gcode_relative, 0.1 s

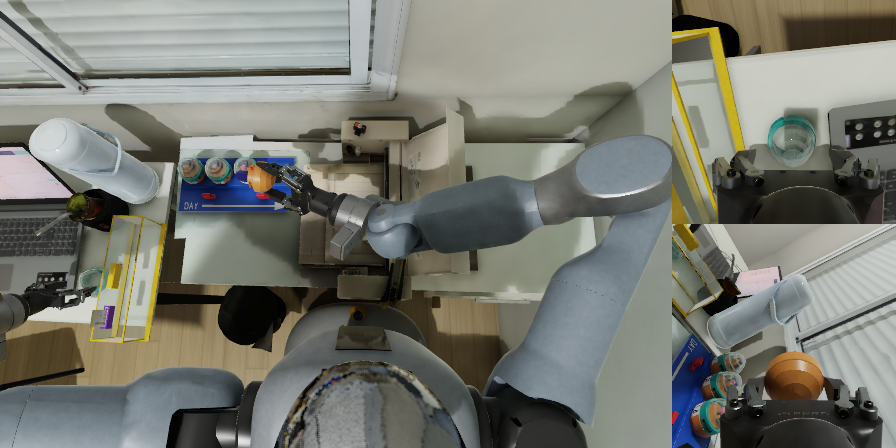R 412 199 262, 43 89 -15, 45 -6 89, 64. L 198 697 63, 34 -5 -94, 14 99 0, 80. Camera 145 9 1002, 22 5 -97, 1 -100 -5

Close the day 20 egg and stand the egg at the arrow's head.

T1 G91 G1 X0.0 Y0.0 Z0.0 A0.0 B0.0 C0.0 S23.1
T2 G91 G1 X0.3 Y0.3 Z-2.3 A0.1 B-0.4 C0.3 S80.0
